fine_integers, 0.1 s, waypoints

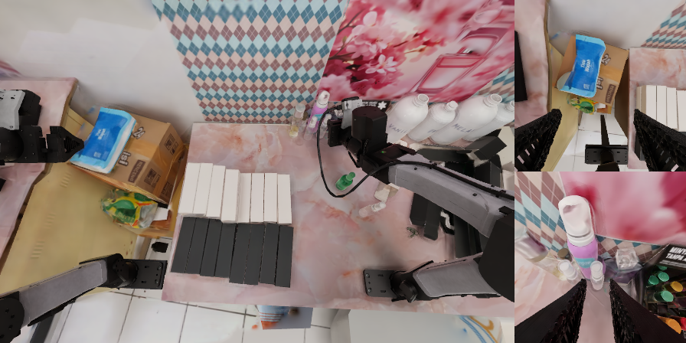R 461 -220 134, 82 17 -55, 21 -98 0, 31. L 274 445 314, 49 1 -87, 1 -100 0, 94. Camera 67 -3 705, 36 3 -93, 3 -100 -2
46149,-22004,13371,-26719,-2853,-14341,3129,27381,44474,31401,-30375,-179,-7925,9400

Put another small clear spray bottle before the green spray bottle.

47155,-21551,14072,-26418,-2721,-14862,3088,27374,44461,31420,-30378,-174,-7934,9400
